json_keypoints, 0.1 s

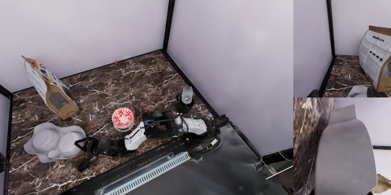R 198 208 63, 56 82 -12, 8 9 99, 51. L 213 441 291, 99 13 -8, 13 -99 0, 66. Camera -107 -3 779, 50 -24 -83, -42 -91 1
{"right": {"points": [130.6, 109.9, 77.7, 195.3, 204.7, 28.0, 200.8, 211.3, 98.5]}, "left": {"points": [94.3, 425.4, 300.3, 218.4, 397.8, 290.8, 207.4, 483.5, 290.4]}}

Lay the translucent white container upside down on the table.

{"right": {"points": [126.4, 114.1, 66.4, 192.4, 211.5, 38.1, 194.1, 214.3, 68.7]}, "left": {"points": [94.4, 426.5, 300.5, 218.6, 399.2, 291.0, 207.5, 484.6, 290.7]}}
